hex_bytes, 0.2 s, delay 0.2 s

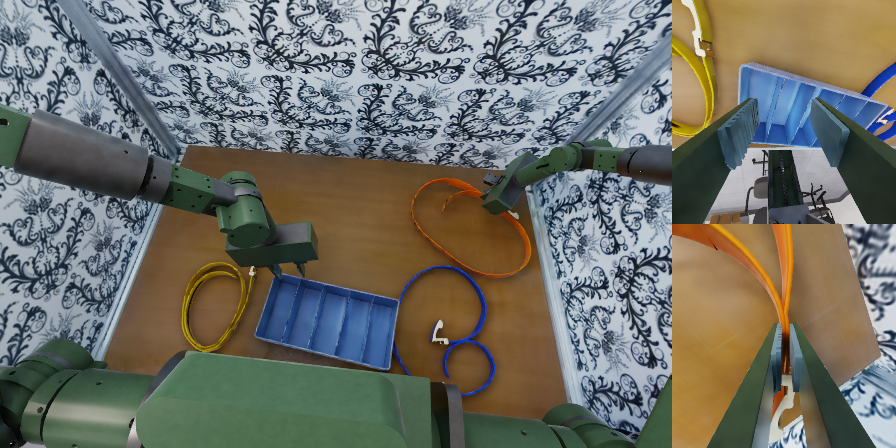R 433 772 473, -5 96 28, 60 -20 78, 7. L -99 654 211, 14 98 -11, 99 -13 5, 47. Camera 829, 0 90 44, 100 0 0

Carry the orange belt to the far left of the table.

C856CD8B885C7D783CFFF8008008008008008007C0
